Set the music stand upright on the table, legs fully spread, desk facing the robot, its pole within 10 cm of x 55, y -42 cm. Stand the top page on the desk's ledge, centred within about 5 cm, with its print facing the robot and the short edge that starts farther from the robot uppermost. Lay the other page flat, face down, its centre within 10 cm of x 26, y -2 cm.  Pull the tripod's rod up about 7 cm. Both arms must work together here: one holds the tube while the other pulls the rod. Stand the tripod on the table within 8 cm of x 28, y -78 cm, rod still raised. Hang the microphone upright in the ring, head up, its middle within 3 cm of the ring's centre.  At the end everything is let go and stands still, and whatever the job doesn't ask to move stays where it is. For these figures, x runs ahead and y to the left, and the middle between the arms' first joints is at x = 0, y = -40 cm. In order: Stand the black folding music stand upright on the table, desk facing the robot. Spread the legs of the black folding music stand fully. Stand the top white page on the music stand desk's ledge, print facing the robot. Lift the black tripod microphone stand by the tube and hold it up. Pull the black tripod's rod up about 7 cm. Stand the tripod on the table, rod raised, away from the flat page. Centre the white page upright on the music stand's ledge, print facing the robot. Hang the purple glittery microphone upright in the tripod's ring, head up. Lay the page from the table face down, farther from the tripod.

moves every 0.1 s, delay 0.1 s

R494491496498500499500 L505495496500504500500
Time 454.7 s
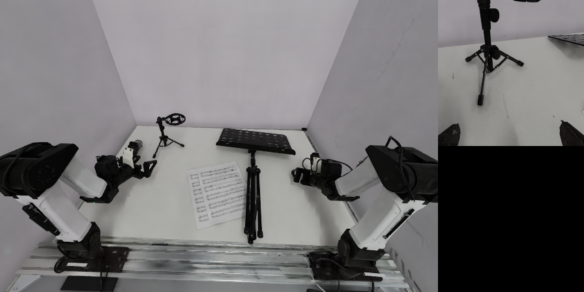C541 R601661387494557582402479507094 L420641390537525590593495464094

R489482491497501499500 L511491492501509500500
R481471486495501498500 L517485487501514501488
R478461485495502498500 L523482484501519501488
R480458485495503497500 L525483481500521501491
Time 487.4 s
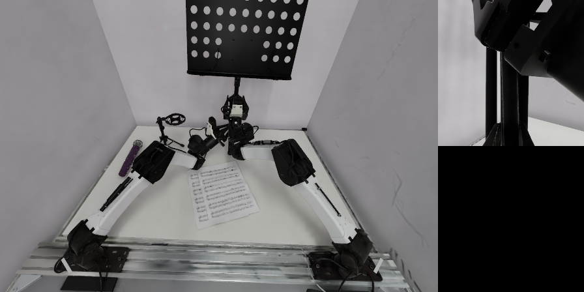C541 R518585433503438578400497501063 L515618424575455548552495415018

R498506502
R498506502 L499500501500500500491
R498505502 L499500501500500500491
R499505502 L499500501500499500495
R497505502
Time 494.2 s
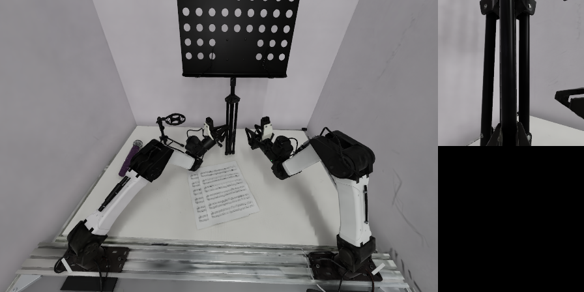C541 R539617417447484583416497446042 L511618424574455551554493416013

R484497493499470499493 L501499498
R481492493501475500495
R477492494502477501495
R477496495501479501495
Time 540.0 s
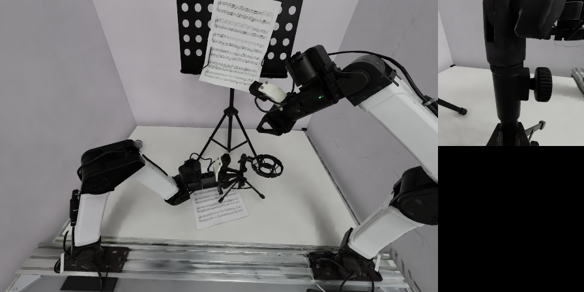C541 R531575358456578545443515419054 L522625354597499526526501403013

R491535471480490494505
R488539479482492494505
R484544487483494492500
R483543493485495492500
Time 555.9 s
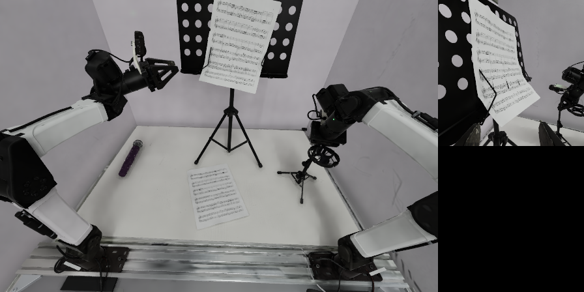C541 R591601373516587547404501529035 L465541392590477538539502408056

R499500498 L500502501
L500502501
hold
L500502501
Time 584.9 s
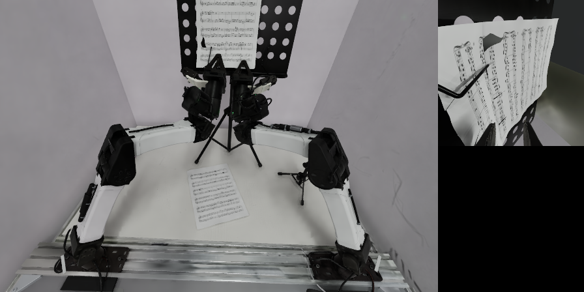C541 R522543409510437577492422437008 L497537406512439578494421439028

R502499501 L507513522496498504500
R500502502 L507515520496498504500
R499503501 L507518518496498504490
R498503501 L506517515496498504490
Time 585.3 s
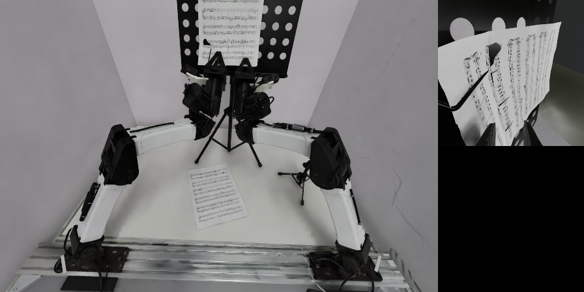C541 R523542409511437577492423437008 L497537408512439578495421439022

R498503501 L506517514496498503493
R499502501 L506517514496499503500
R499502501 L505516513497499503500
R499502501 L504515512497498503500
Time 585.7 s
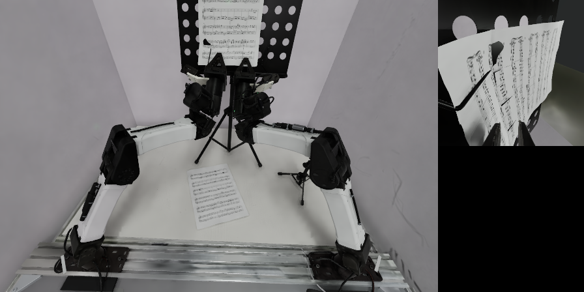C541 R523542409511437577492423437008 L498538409513440579496420440019

R499502501 L503512509498499502492
R499502501 L501505504499499501492
R499502501 L499499500500500500495
R499502501 L498497499
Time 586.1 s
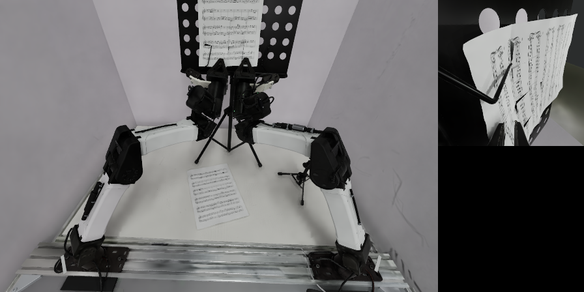C541 R523542409511437577492423437008 L499541412514442580499419441012

R498502501 L498497499
R499502501 L498497499
R498502501 L498498499500500499495
R499502501 L498498499500500499495
R499502501 L499498499
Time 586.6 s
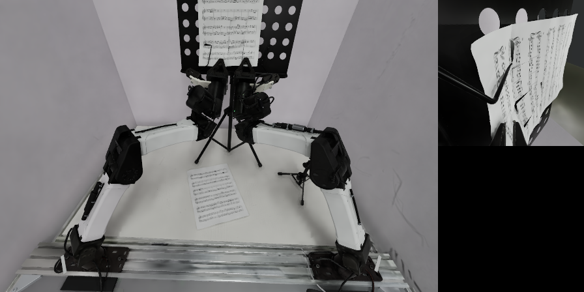C541 R523542409511436576492423437008 L499541412514442580499419442003

R498502501 L498498499
R498503501 L498498499
R498502501 L498498499
R499502501 L499498499500499500496
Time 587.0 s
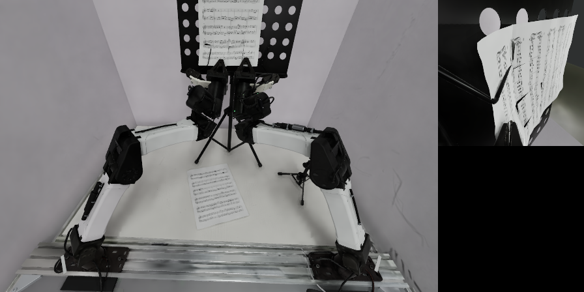C541 R523542409511436576492423437008 L499541412514442580498419442003

R499501501 L499498499
L499498499
L499498499
L499498499
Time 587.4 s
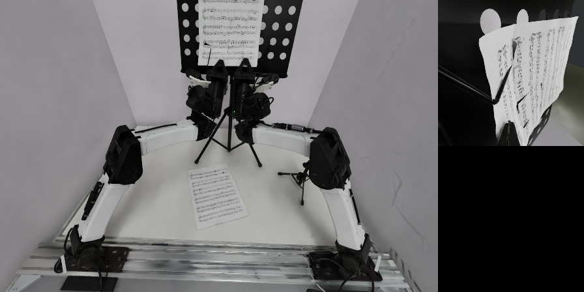C541 R522543410511437577492423437008 L499542412513442581498419442000

L499498499
L500498499
L500497498
L500497499
L500498499
L500498498
L500499499
hold
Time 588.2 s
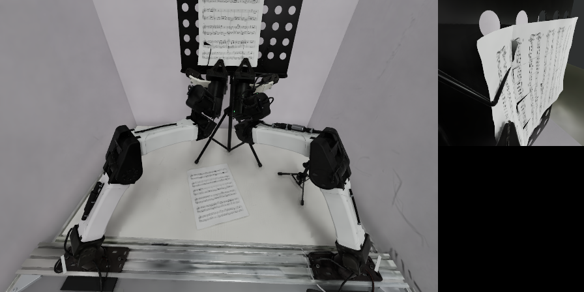C541 R522542410511437576492423437008 L499541412513442581499419442000

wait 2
L500499500497499501500
L500499501493498502500
R500501500 L500499502489496504500
R500502500 L500496502486495504500
R500502500 L498495503485494504500
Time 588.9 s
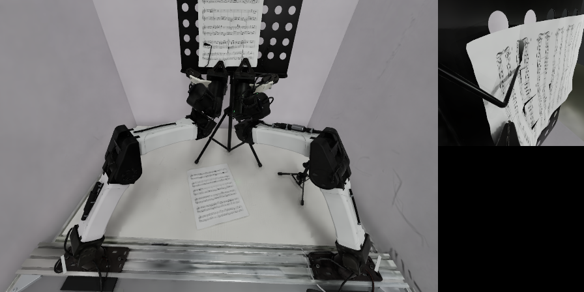C541 R522542410511437577492423437008 L499542414512449585504415448000

R500503500 L500498504483494505500
R500504501 L502503506483495505500
R500504501 L503506507483495505500
R500505501 L504508507486497504500
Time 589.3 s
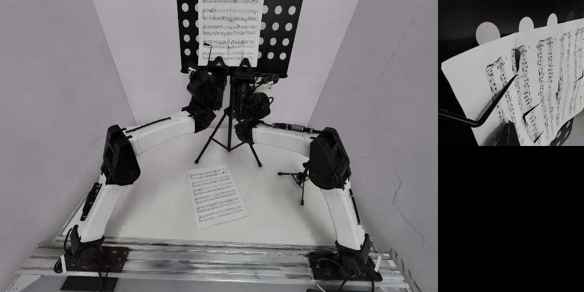C541 R522543410511437577492423437008 L497538415508460591510409460000

R501505501 L506513509487497504500
R501505500 L510521511490499504500
R501505500 L513525512492500504500
R501505500 L516530513493501504500
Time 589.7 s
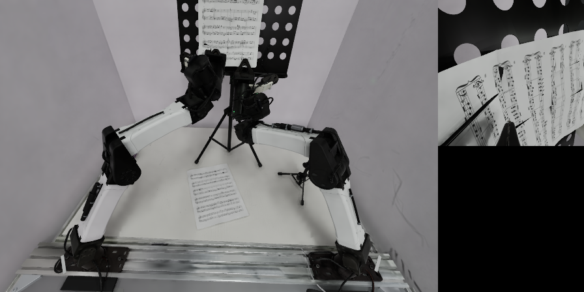C541 R522543410510437577492422437008 L495534415505466594513407466000

R501506501 L516530513494501503500
R501506500500500500514 L515525510495501502500
R501506501500500500506 L513521507497501501500
R501505501 L511518506497502500500
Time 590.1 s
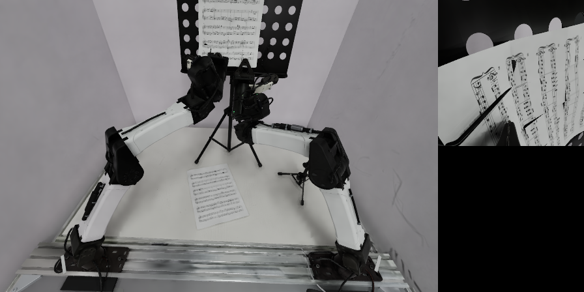C541 R522543410511437577492423437017 L497537417506469595515406468000

R501506501 L510518506
R500506501 L511518506
R500505501 L511517505
R501502501 L510516505
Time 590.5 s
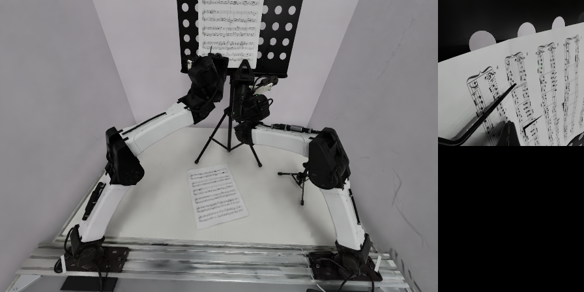C541 R522544410510437577492422437014 L498540418506470595514406470000

R501500500500500500505 L505510503
R501500500500500500505 L501502501
hold
hold
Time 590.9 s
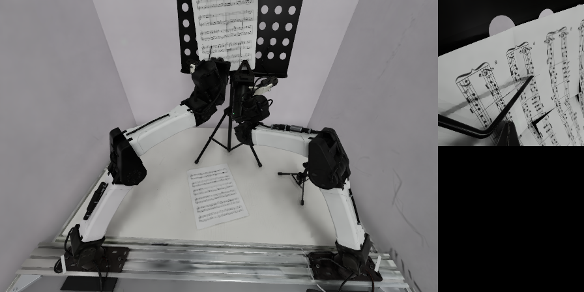C541 R522545410510437577492422438018 L499541419507471596514405470000

hold
hold
R500502495
R499507489
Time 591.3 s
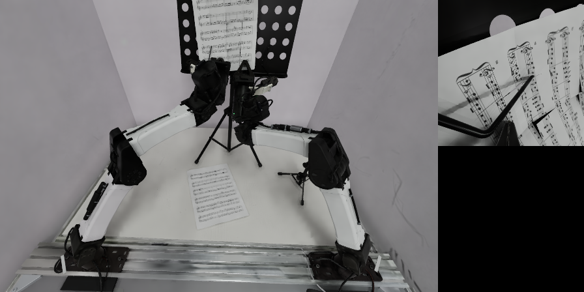C541 R522545410510437577492422438018 L499541419507471596514405471000

R499510484
R499508479
R504503473
R508502470
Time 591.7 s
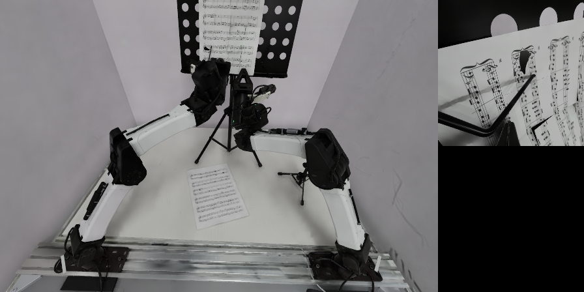C541 R521554407508438578492422438018 L499542419507472596514405471000

R514501469499502500500
R518496469499503500500
R520489469499503501500
R520485471500503501500 L500498499
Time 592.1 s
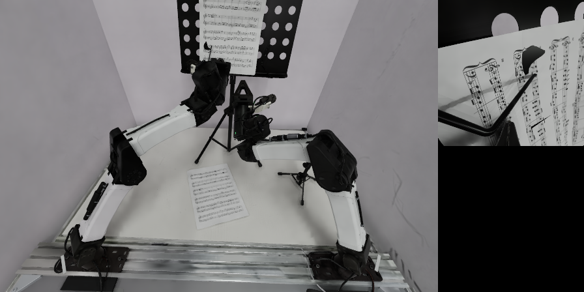C541 R523559402505440580488420441018 L499542419507472596514405471000

R515484478500503502500 L500498499
R512488482500503501500 L500498499
R510490485499503501500 L499498499
R509493484498502499500 L499498499
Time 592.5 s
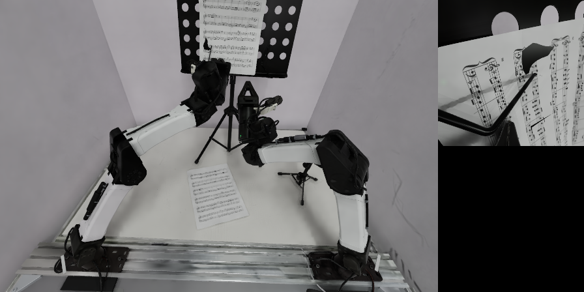C541 R525560399505441580487420441018 L499542419507472596514405471000

R510491483 L499498499
R511488482499502500500 L498497499
R510488483 L498497499
R508488486 L498497499
